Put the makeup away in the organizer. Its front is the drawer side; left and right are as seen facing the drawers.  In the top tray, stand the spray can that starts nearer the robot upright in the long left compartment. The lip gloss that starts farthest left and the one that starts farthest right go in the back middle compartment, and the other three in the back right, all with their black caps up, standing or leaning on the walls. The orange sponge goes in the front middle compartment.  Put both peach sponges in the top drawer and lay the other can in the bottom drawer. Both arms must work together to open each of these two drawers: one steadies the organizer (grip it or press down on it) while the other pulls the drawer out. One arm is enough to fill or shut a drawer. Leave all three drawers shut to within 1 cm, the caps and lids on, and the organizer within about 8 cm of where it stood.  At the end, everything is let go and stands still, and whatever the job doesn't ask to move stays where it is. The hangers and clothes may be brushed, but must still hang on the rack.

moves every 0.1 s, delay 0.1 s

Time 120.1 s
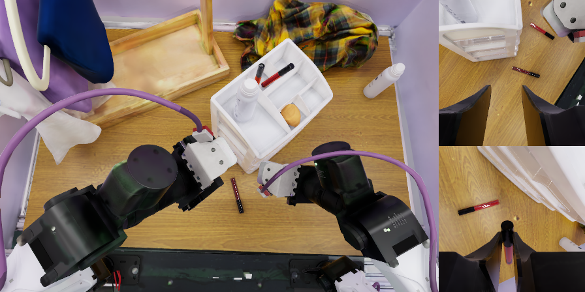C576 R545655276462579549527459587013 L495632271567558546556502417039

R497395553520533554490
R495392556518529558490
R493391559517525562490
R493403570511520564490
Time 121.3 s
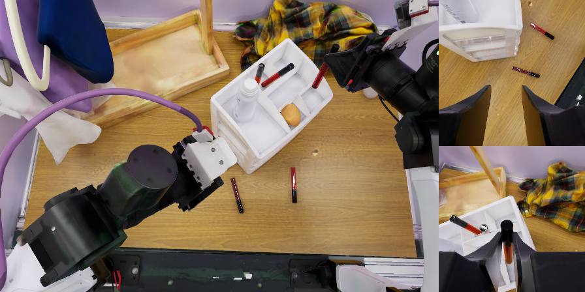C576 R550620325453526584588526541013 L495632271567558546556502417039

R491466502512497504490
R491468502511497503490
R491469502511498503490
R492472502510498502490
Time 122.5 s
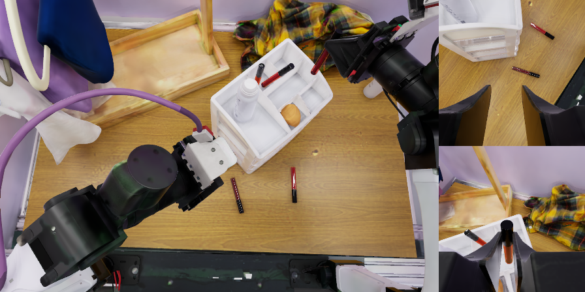C576 R548612326450516585586524546013 L495632271567558546556502417039

hold
R501502500
R501503501
R500504501
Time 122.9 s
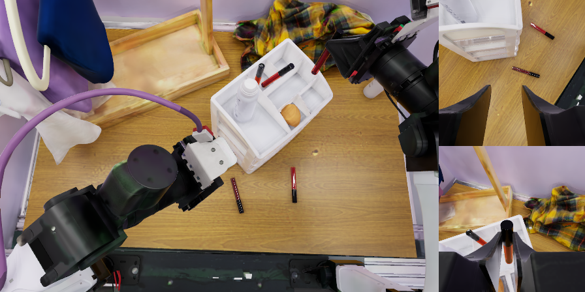C576 R547611325450515585586524546013 L495632271567558546556502417039

R500503501
R496504504499498499490
R492505507499495498490
R483507519499490496490
R475512530498485495490
R469514541499483494490
R468516545500483494490
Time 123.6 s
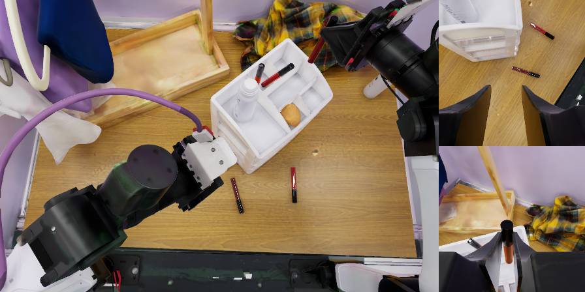C576 R542609333443514581582519555013 L495632271567558546556502417039

R475519537502487496490
R482521528505490497490
R490538513503494498490
R495550508503495499490
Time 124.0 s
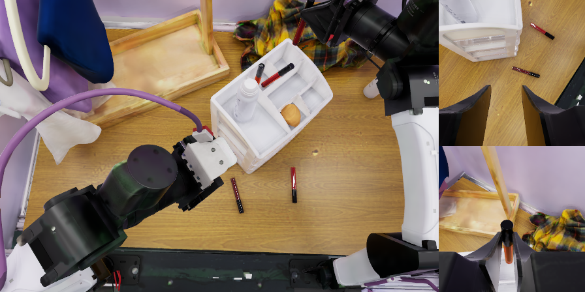C576 R537613343436514575577515563013 L495632271567558546556502417039

R496562503498497499490
R497553499499497499490
R498529497502498500490
R499514496504498500490
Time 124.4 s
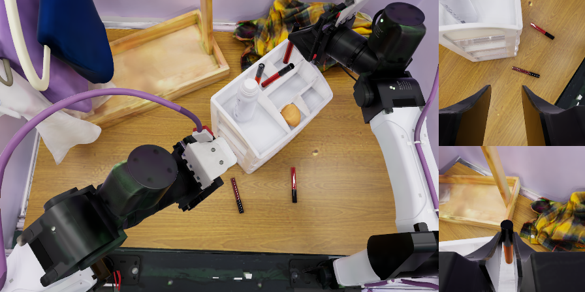C576 R536635344435521573576520562013 L495632271567558546556502417039

R500502497504498500490
R501498497504499500490
R501499497503499500514
R501500497502499500511
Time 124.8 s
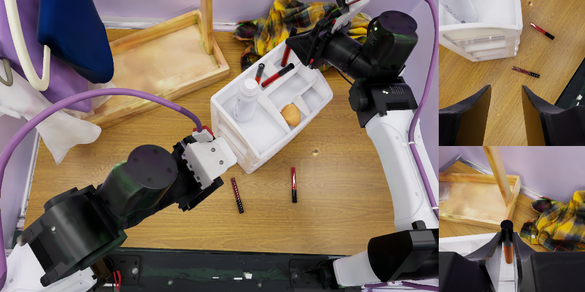C576 R535635344434519573575518563013 L495632271567558546556502417039

R501501497501499500510
R501503497
R501503497
R501503498
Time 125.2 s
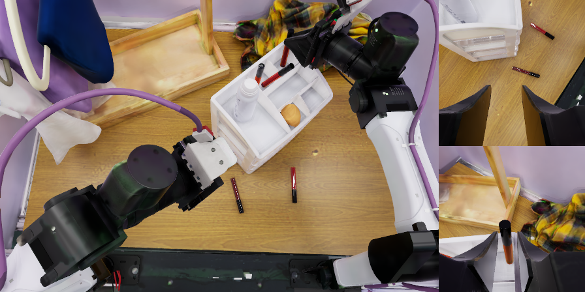C576 R535635343434518573575517564024 L495632271567558546556502417039

R501502499
hold
hold
hold
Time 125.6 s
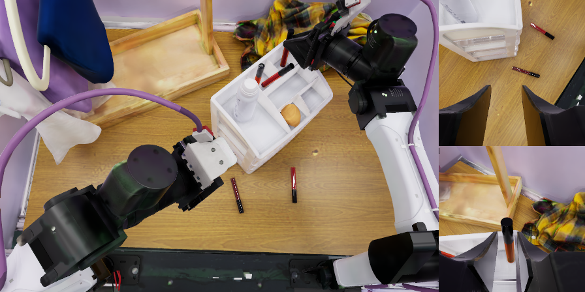C576 R535636343433518572574517565024 L495632271567558546556502417039

hold
R504500495499500498500
R509499489498500497500
R528496478500508487500
R546495468501515477500
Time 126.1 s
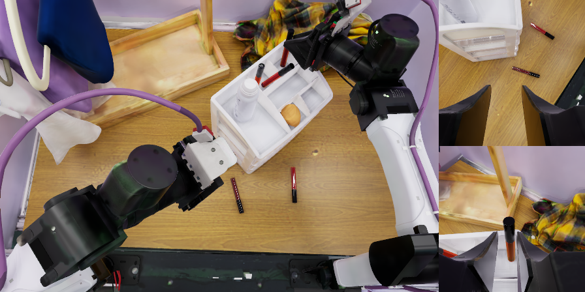C576 R536634340433519572575514565024 L495632271567558546556502417039

R556491448504520461504
R558487433506522450500
R549502421503515441508
R539520415497509437506
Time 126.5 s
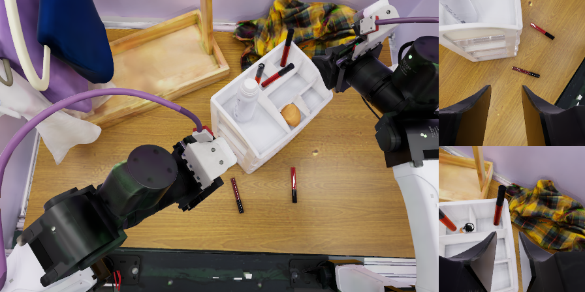C576 R550622321457529586584477550028 L495632271567558546556502417039

R525547420490499435508
R520565427484493435505
R514574436481485436507
R510571442480480437505
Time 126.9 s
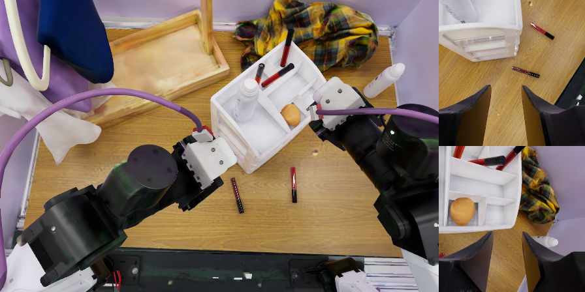C576 R550632296471552581554439558037 L495632271567558546556502417039

R507566447482474440500
R504561450483470443500
R503559454484467445500
R501555457484464447500
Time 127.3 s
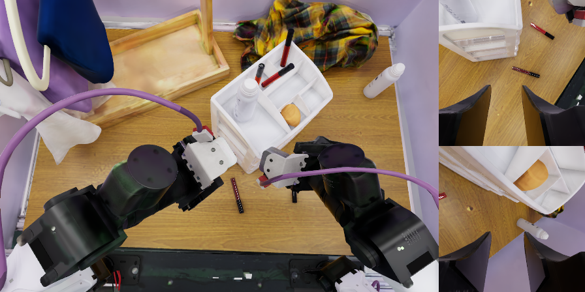C576 R546649280480575563498435576040 L495632271567558546556502417039

R498553459485461449500
R497552461485459451500
R493552462484457453500
R491552464484455454500
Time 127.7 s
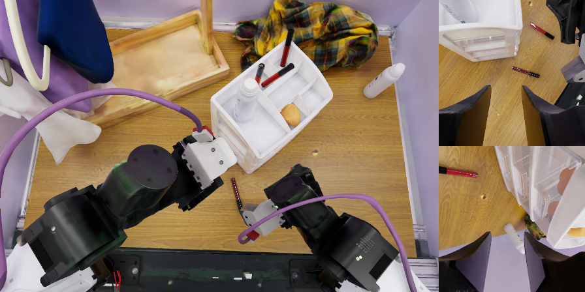C576 R541663267490588546442457569040 L495632271567558546556502417039

R481550464483452459500
R473549464482449464500
R456546470482451474500
R441546474481454483500
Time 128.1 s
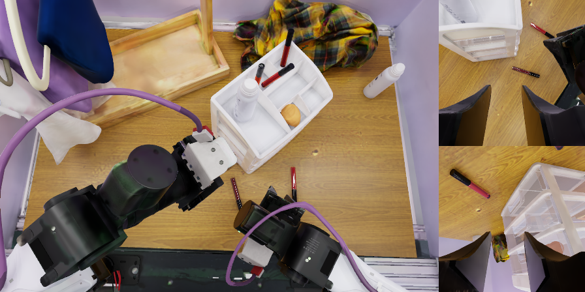C576 R530677258499596529407489534040 L495632271567558546556502417039

R444546484484466490500
R448543493488476497500
R469533498493486498500
R487527498495492496500
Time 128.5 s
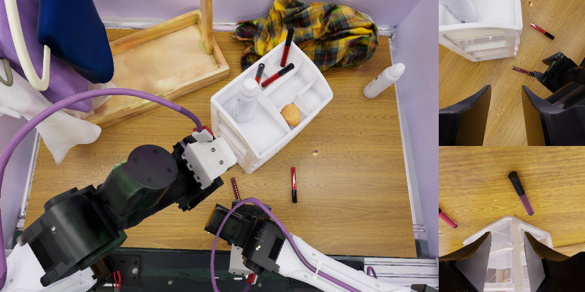C576 R515690255498599516400497507040 L495632271567558546556502417039

R499518497497496495500
R506515495497498493500
R509513495497499492500
R510512495497499492500
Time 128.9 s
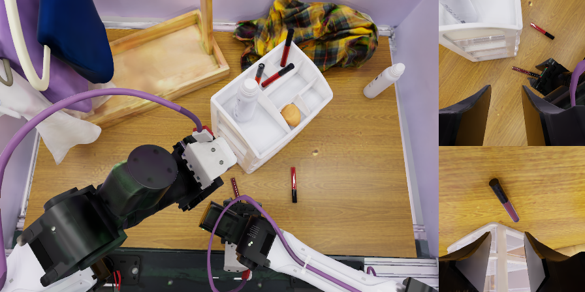C576 R512692256495599516400494504040 L495632271567558546556502417039

R511512495497499491500
R511512495497500491500
R511511495497500492500
R510506496498500494500
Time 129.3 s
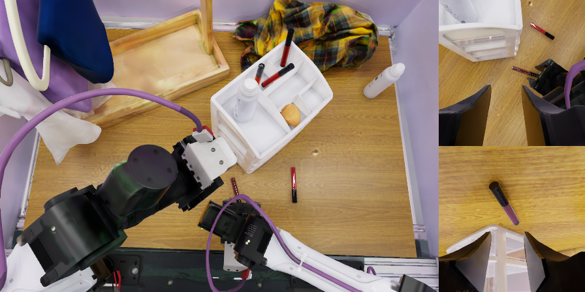C576 R513694255499599514400498504040 L495632271567558546556502417039

R507502497499500496500
R505500498
R503500498
hold
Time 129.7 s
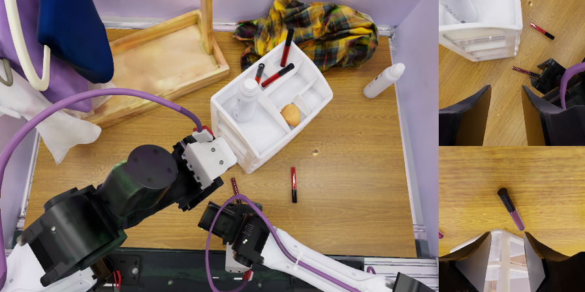C576 R515695254502599513400501503040 L495632271567558546556502417039

hold
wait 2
R493506504501500503500
R488512508502500506500
R490524508502500504500
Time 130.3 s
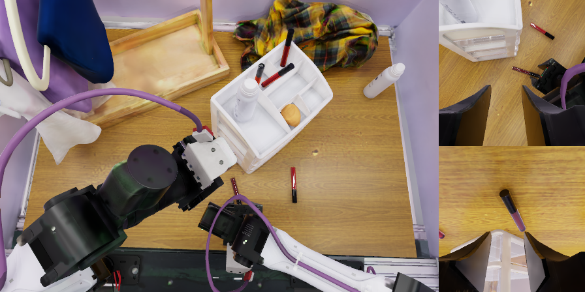C576 R515696254502599513400502503040 L495632271567558546556502417039

R494533508501501502500
R496530507
R496525507501500502500
R495514507501500503500
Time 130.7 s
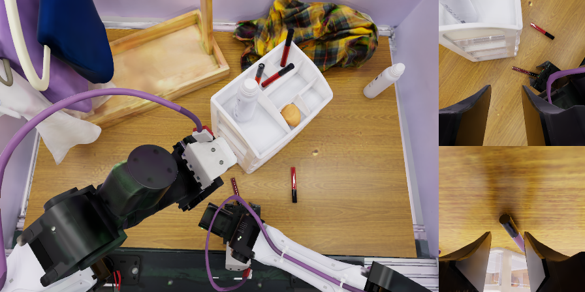C576 R516706254504599512400504503040 L495632271567558546556502417039

R495509508501500503500
R496505507501501503500
R497504506
R498504506
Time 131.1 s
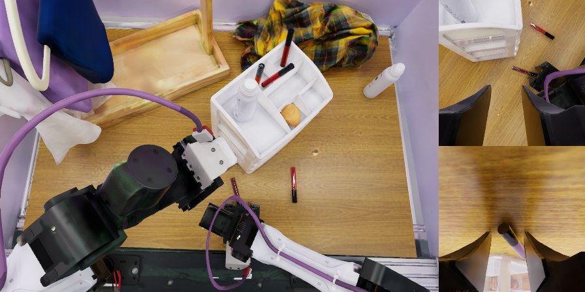C576 R515707254503599512400503503040 L495632271567558546556502417039

R499504506
R499504506
R499504506
R499504505
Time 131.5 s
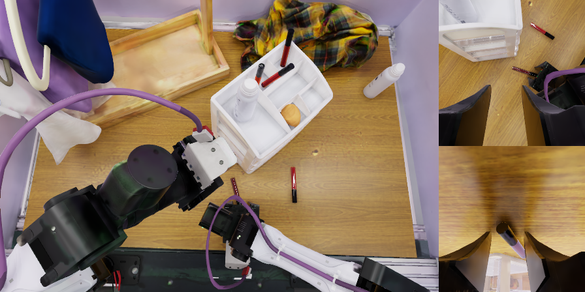C576 R514707255502599513400502503040 L495632271567558546556502417039

R501504503
R501504500
R500500500500500500500
hold
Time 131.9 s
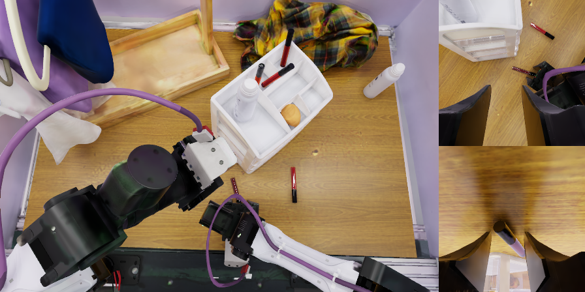C576 R514707256501599514400501504040 L495632271567558546556502417039

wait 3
R500499500
R500499500500500500460
R500499500500500500460
R501499499500500500474
R503499498499500499487
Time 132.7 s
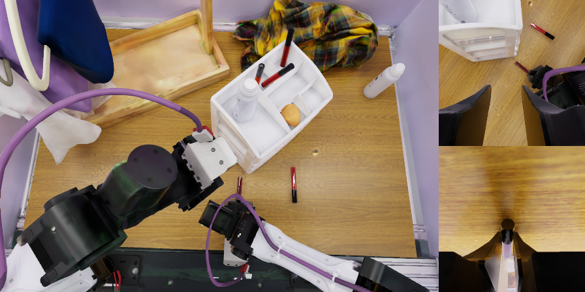C576 R513707256500599514400500503013 L495632271567558546556502417039

R503499498499500499487
R503499498499500499487
R508492495498501496490
R514486491496501494490
R515469481491504498490
R510452473488507504490
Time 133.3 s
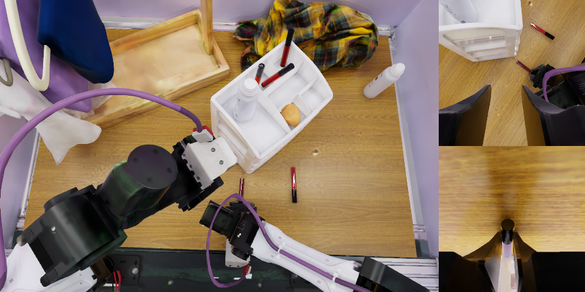C576 R517707254506599510400506504013 L495632271567558546556502417039

R506437470487514516490
R504431470487521525490
R508432483489532530490
R508434498490541533490
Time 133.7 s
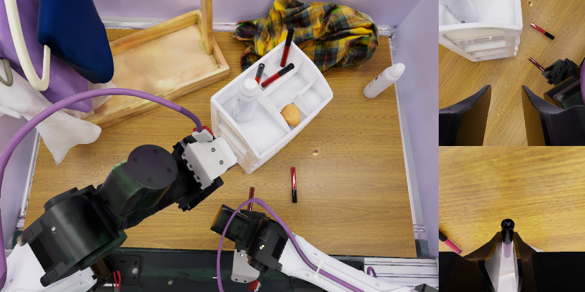C576 R520689246488599501403488520013 L495632271567558546556502417039

R506433518493549534490
R502429531496552536490
R502424541499554539490
R504420545501554541490
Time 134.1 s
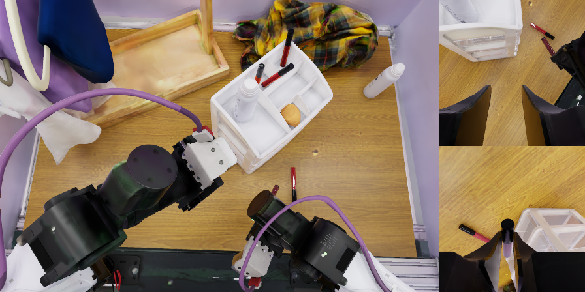C576 R527673253463592511432465565013 L495632271567558546556502417039

R506416549502553543490
R506411553504552546490
R508407555506551548490
R510405555507549550490
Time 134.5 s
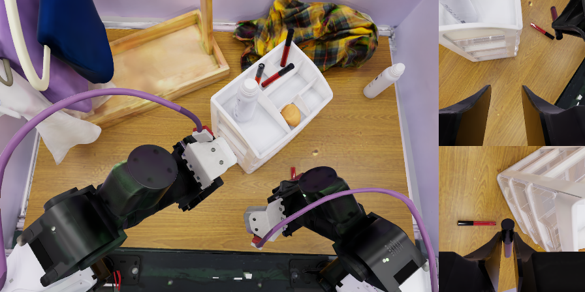C576 R534654267448576539492451587013 L495632271567558546556502417039

R511402555507547553490
R513400556507545556490
R513402558506541559490
R512405559505537561490
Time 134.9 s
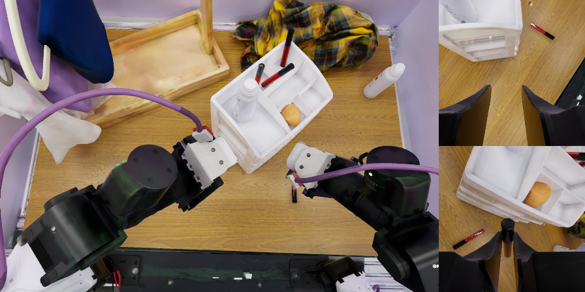C576 R543634282449552568556460573013 L495632271567558546556502417039

R512412564503532563490
R512417568502528564490
R512430570504523554490
R510440569507518544490
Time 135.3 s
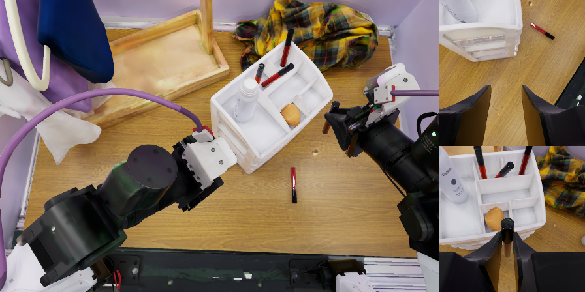C576 R551624302457534584590506544013 L495632271567558546556502417039

R499450552510510529490
R492454537512504518490
R490453520515500510490
R491450511516499506490
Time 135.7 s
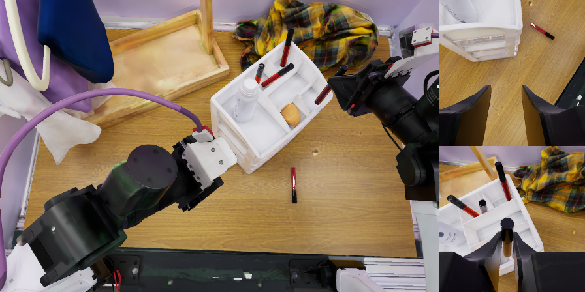C576 R553624316460531586591527532013 L495632271567558546556502417039

R494451506517499504490
R494453505516499503490
R494455505516499502490
R494456504515498502490
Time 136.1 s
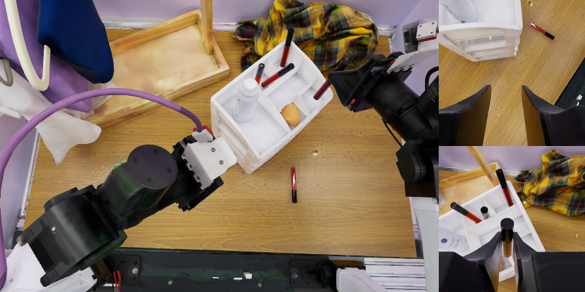C576 R552622316460528587590528532013 L495632271567558546556502417039

R495460504515499502490
R495470503511499501490
R496483501507499501490
R498489499504499500490
